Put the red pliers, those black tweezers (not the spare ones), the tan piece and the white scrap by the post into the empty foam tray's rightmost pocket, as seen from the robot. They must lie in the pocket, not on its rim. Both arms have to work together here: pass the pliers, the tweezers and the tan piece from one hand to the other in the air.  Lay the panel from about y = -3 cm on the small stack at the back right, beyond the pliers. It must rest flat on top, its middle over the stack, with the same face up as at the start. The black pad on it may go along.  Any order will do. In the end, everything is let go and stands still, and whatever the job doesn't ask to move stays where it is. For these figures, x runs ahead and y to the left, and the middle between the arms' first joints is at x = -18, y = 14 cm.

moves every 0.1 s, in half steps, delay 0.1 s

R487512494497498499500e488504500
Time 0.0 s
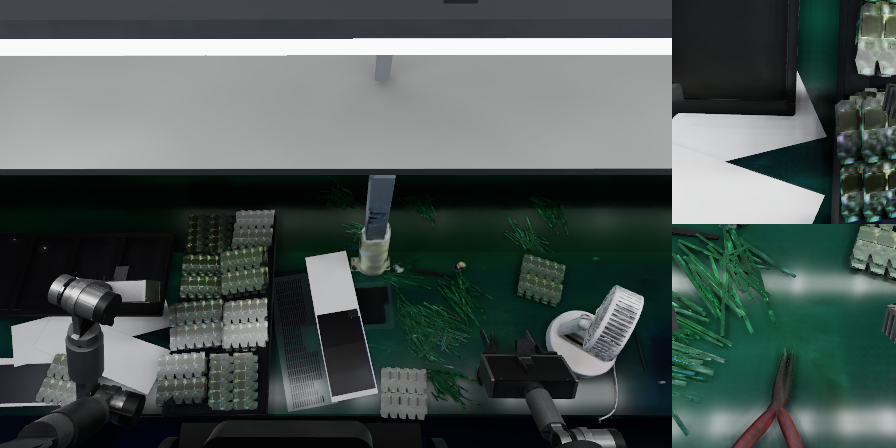C563 R598766326501564577600498500092e610742202 L394762344500595532600498505092e388747285

R455538481487494499500e457518503 L503504498
R408564463476488499500e419530510 L503504498
R365570450471480499500e386532514
R334554446471472499500e370526518
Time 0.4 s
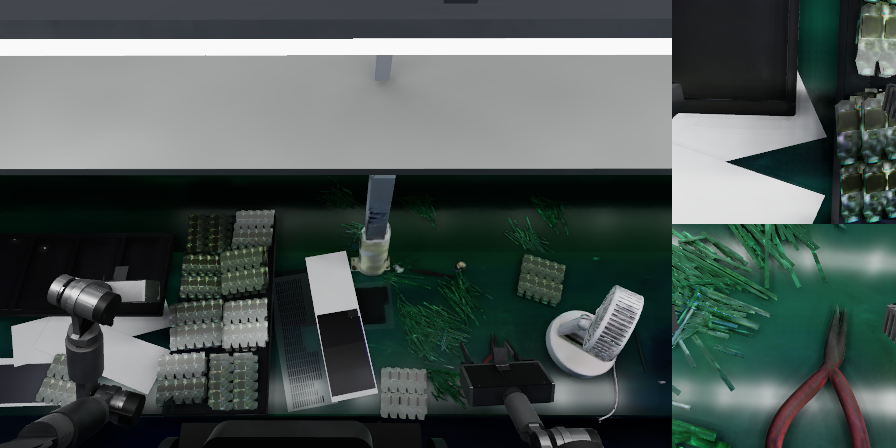C563 R575779316494577564599496513092e593746204 L394762344500595532600498505092e388747285

R323528447475468501500e367516524
R336502456480468503500e379506526
R367484468487474501500e403500525
R418482483494484501500e441498518
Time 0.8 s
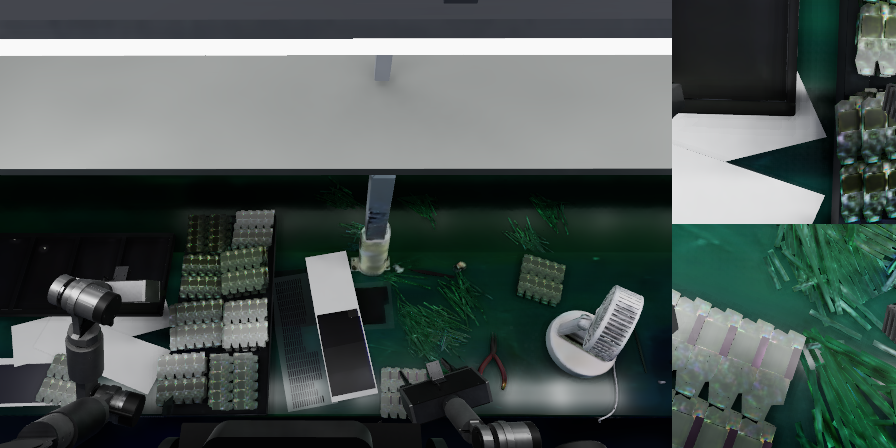C563 R547780308483584551594499533092e575748207 L394762344500595532600498505092e388747285

R469490496498494501500e476498508
R496498500
hold
hold
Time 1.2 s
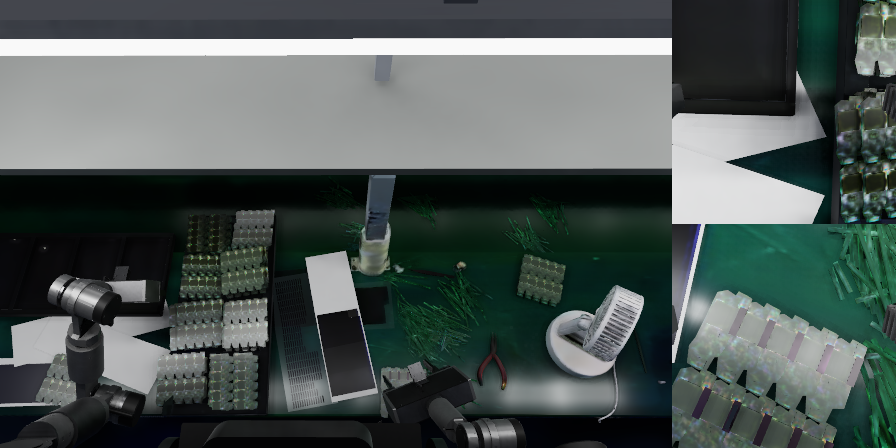C563 R543779307482585550594499535092e569748209 L394762344500595532600498504092e388747285

hold
R500508512500500500460
R501514521500500500460
R503516524501500502460
R503516524501500502460
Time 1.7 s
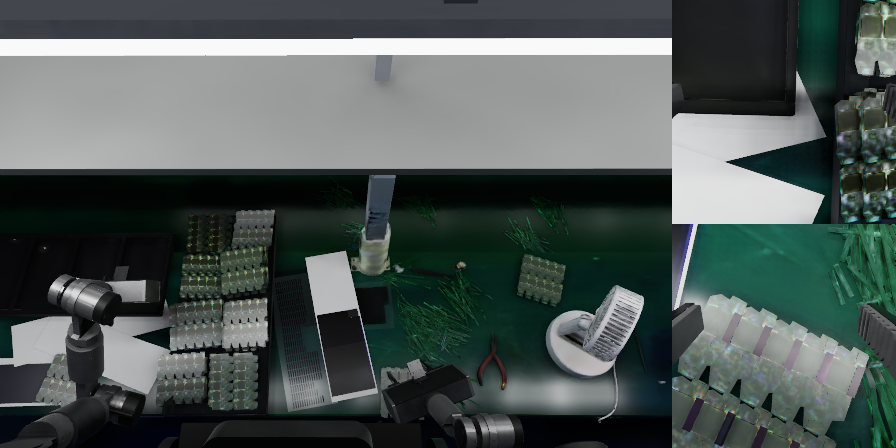C563 R543781310481585550593500535056e570749211 L394762344500595532600498504092e388747285

R505516523500500500464
R505516523500500500477
R503516524500500500490
R503512520500500500495
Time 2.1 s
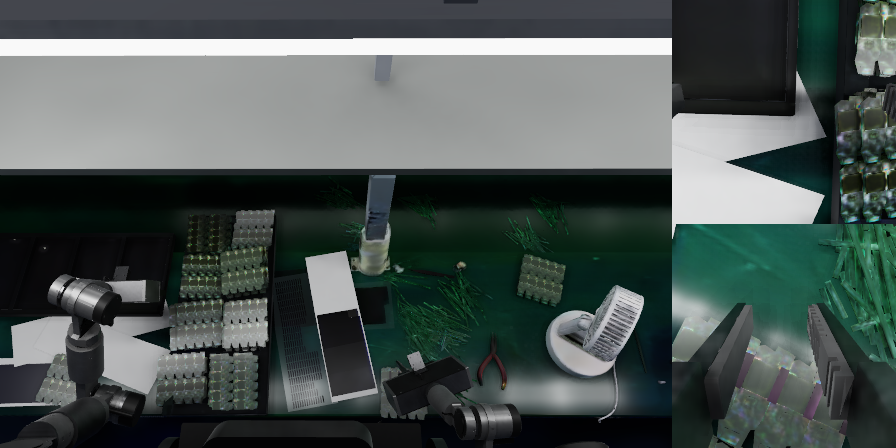C563 R544785315481585549593500536023e571751214 L394762344500595532600498504092e388747285

R502518511500500500477
R500526504500500500478
R500518500500502500488
R500510493
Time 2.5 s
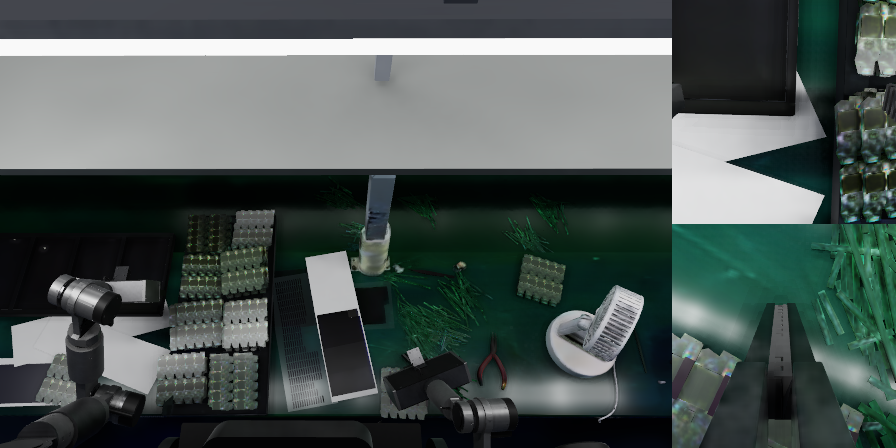C563 R544789316481585550593500536000e572751214 L394762344500595532600498504092e388747285

R499510487
R501508478
R500502474
R501502471
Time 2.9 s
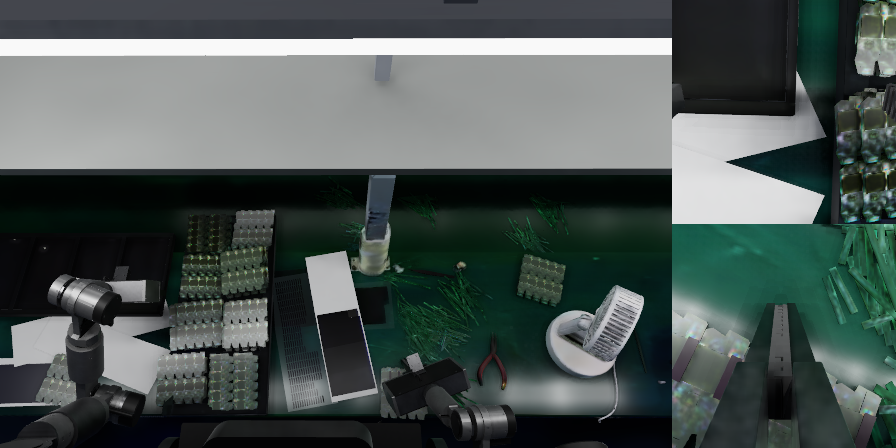C563 R544790313481584550594499535000e573749209 L394762344500595532600498504092e388747285

R501502471
R500502469
R500502474
R500500481
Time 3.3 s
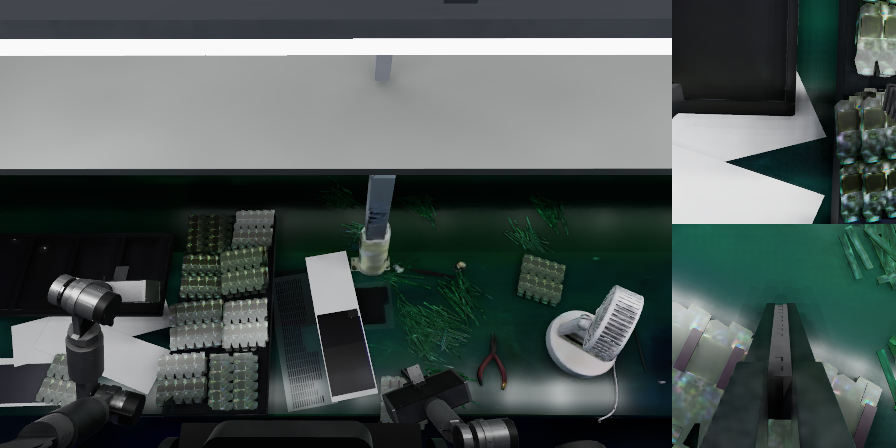C563 R544790307481584551594500535000e575746203 L394762344500595532600498504092e388747285

R501500487
R501490497
R499478503
R498484501
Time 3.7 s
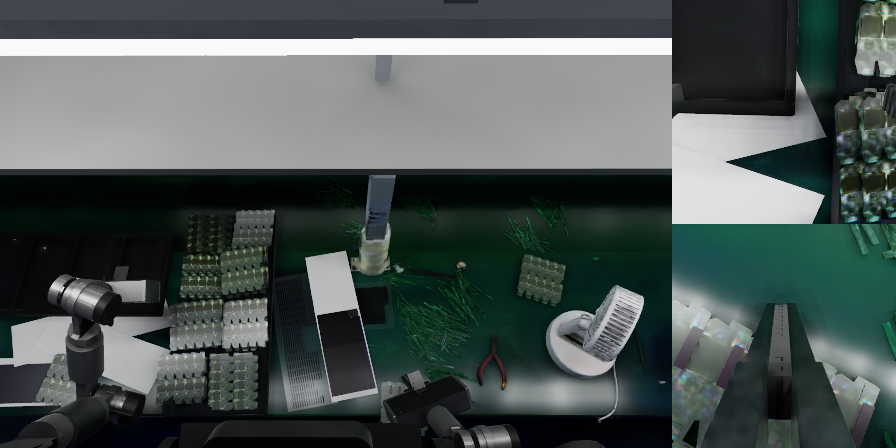C563 R544788305481585550594500535000e577745201 L394762344500595532600498504092e388747285

R502484496508490495515
R505480490516480488515
R506484487513484490510
R504482488514484492515
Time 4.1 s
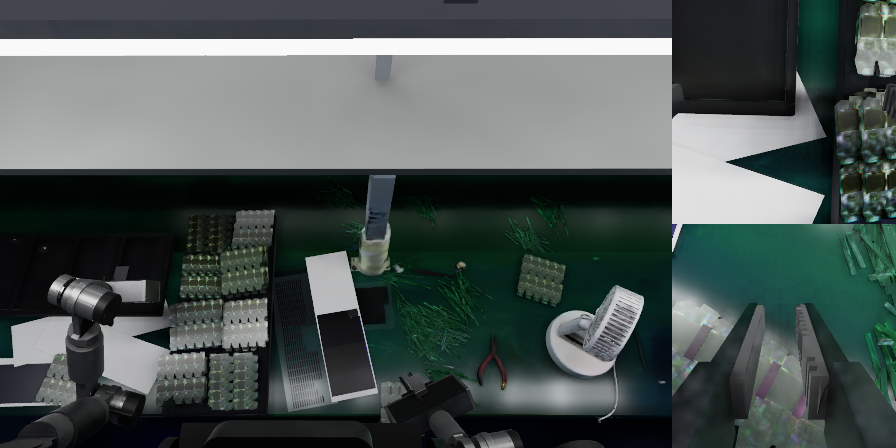C563 R544785304481582554590492543015e582743198 L394762344500595532600498504092e388747285

R506478487519480488515
R504484488514482489507e539478471
R506484487513482490516e536478475
R506478487516480488516
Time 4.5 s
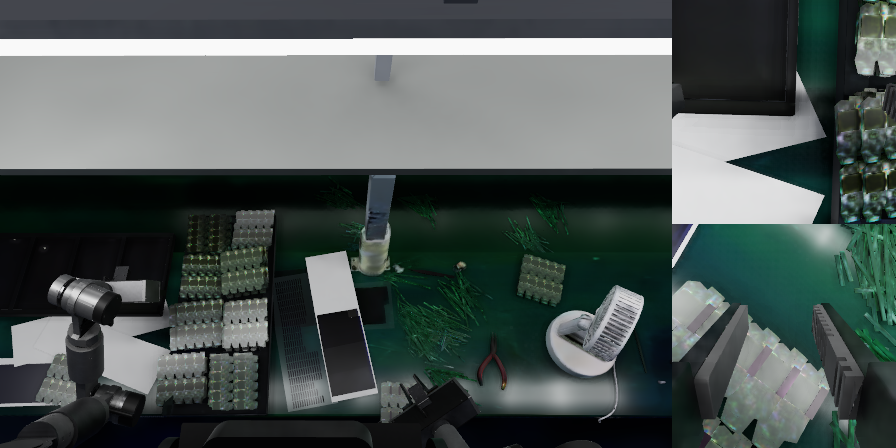C563 R545780301479577561582479554037e591740193 L394762344500595532600498504092e388747285

R504484488514484489507
R501494494507494496500
hold
hold
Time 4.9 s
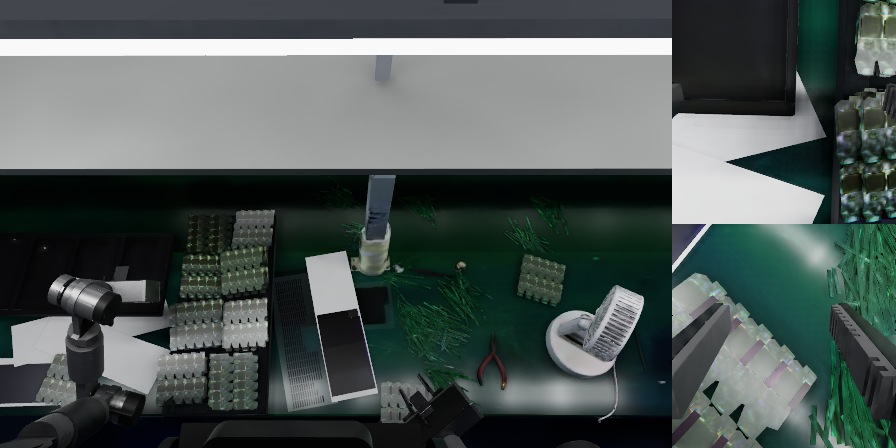C563 R546778300479574564577472558045e598737190 L394762344500595532600498504092e388747285

hold
R503500501e504502502
R507504500501498494500e511500503
R513510499504496488500e523500502
R520514497509496485500e536496501
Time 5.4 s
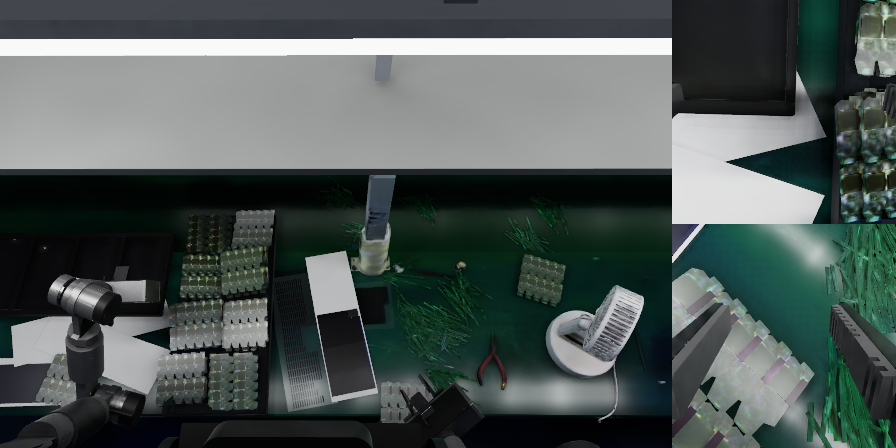C563 R548779299482573566574466558045e601736190 L394762344500595532600498504092e388747285

R526514496512494481500e548492501
R528512496514490477500e553492505
R526510496517488475500e559488508
R522506493522484475500e566484511
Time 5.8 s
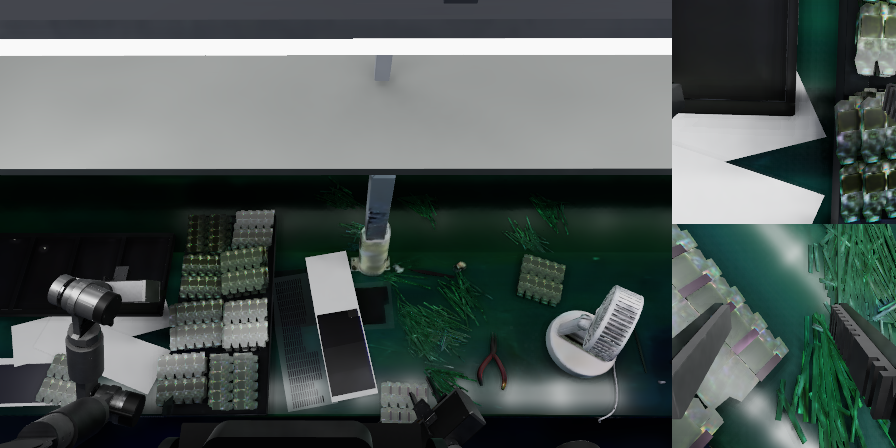C563 R552781298488569572565451558045e611734191 L394762344500595532600498504092e388747285

R518500491525480475500e571480512
R512496485525476475500e571476515
R503492482524472478500e570474518
R493490474523468481500e570470518
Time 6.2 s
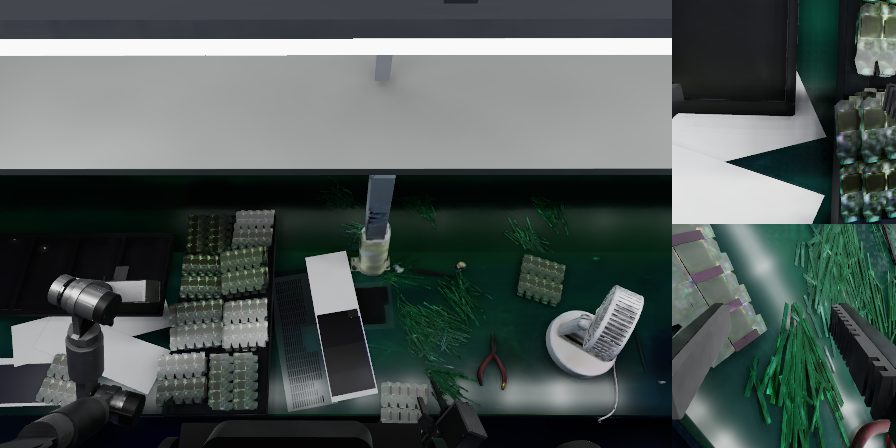C563 R554780296485557581545431557045e625729194 L394762344500595532600498504092e388747285

R487490464523464481500e567466520
R480490456521462485500e565464521
R478492450518462487500e559464522
R477496444514464489500e551466522
